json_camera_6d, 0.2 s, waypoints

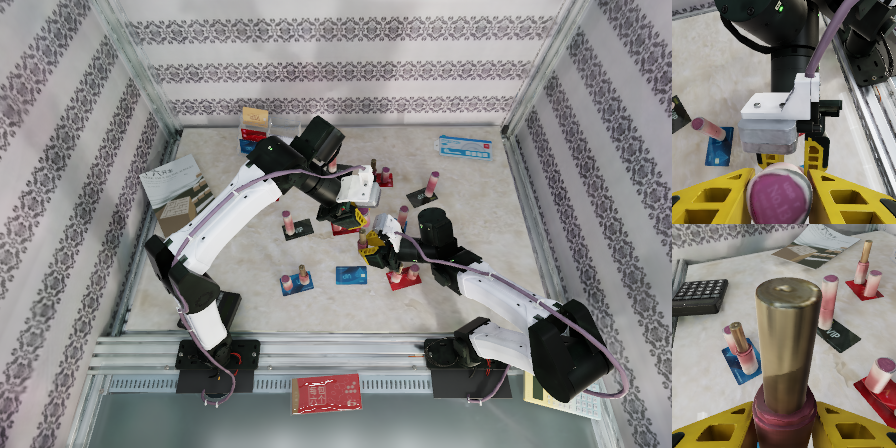R 68 55 884, -90 -3 43, 28 -80 53, 24. L 55 -20 762, 71 44 55, -23 88 -41, 24. Camera 957, -2 -50 -87
{"right": {"position": [0.068, 0.055, 0.884], "rotation": [-0.331, -0.602, -0.726, 0.283, -0.798, 0.532], "gripper": 0.024}, "left": {"position": [0.055, -0.020, 0.762], "rotation": [0.664, -0.164, -0.730, -0.231, 0.883, -0.408], "gripper": 0.024}}

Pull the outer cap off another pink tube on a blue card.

{"right": {"position": [0.091, 0.042, 0.911], "rotation": [-0.348, -0.696, -0.628, 0.579, -0.687, 0.440], "gripper": 0.000}, "left": {"position": [0.022, -0.012, 0.775], "rotation": [0.639, -0.125, -0.759, -0.346, 0.834, -0.429], "gripper": 0.000}}
